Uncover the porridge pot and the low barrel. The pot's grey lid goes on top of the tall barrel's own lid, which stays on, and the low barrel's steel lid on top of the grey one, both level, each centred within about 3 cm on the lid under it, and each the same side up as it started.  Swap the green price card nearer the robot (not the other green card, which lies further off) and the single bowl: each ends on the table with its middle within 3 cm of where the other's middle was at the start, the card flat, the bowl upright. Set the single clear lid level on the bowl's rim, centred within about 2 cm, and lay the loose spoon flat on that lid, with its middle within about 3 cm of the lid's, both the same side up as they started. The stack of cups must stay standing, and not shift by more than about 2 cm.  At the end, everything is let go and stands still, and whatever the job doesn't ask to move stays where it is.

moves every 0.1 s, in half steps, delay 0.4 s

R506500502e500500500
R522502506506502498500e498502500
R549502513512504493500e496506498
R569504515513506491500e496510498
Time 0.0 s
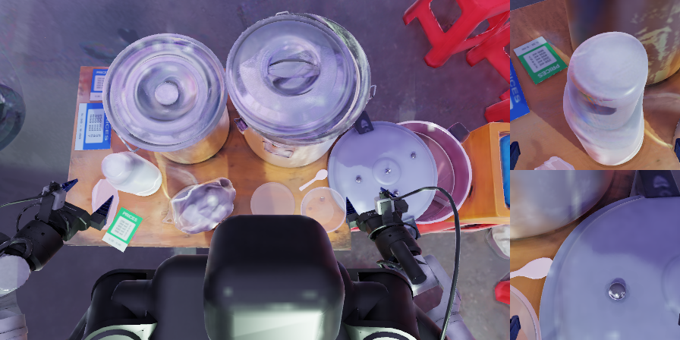C580 R577760280479559578596498527104e602674175 L394729280533559574591500459104e396676169

R585504514515506489500e496512500
R595506507517504489500e494514500
R600508495515502489500e492516501
R597512479513498491500e492518499
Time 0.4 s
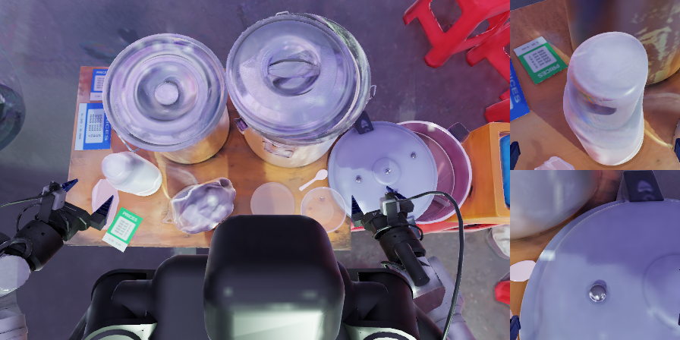C580 R583760282482555581597494525104e601675175 L394729280533559574591500459104e396676169

R590518464509496491500e490518499
R583526448504496494500e490518501
R570532435498494498500e490518501
R557536420494494502500e490520501
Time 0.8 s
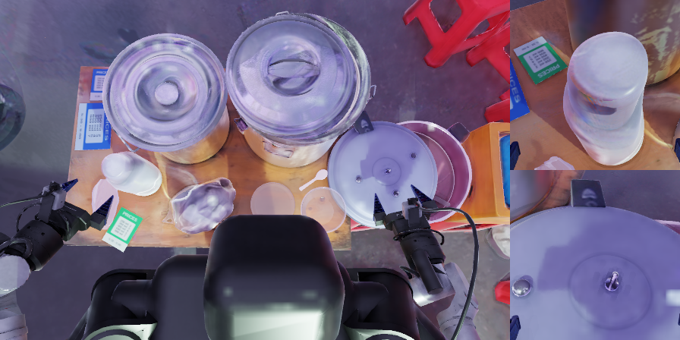C580 R601761282487546588596485523104e600677175 L394729280533559574591500459104e396676169

R544540411488494507500e490518501
R532542406485494509500e492516503
R522536408485496511500e492516503
R512532413485498513500e492514501
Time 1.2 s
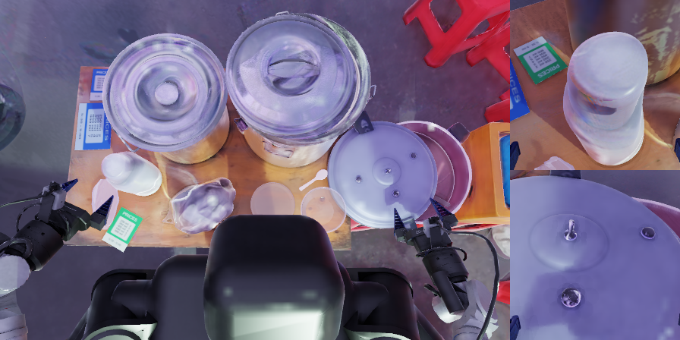C580 R615766271483545588594482528104e598681174 L394729280533559574591500459104e396676169

R505526427487500513500e494510500
R500518446491502509500e496508500
R500510468494500506500e496504498
R499504486e498502500
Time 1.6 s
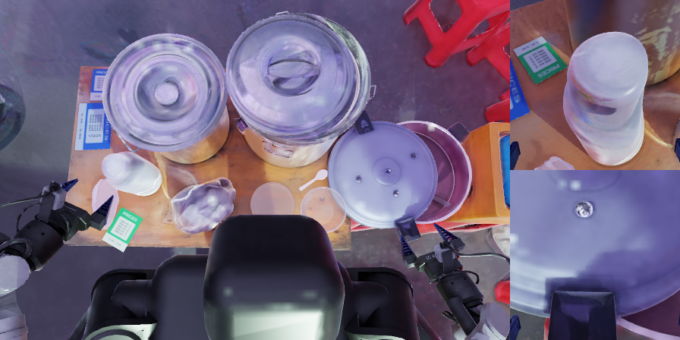C580 R620774252475553581594492534104e596684175 L394729280533559574591500459104e396676169

hold
hold
hold
hold
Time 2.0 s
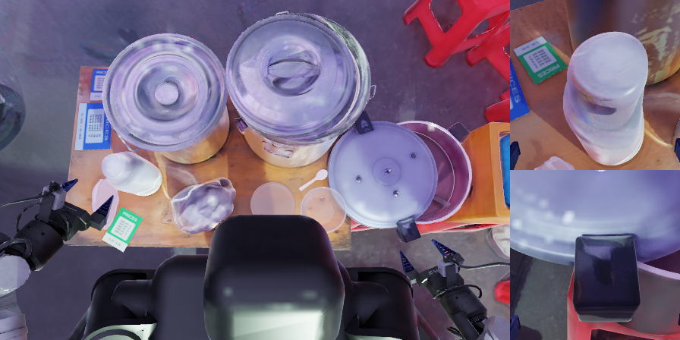C580 R620777242472556578594500534104e596685175 L394729280533559574591500459104e396676169

R496520524e501516512
R485558569e503546542
R478564584e501554550
R483534549e500528528
R497510510
R502502498
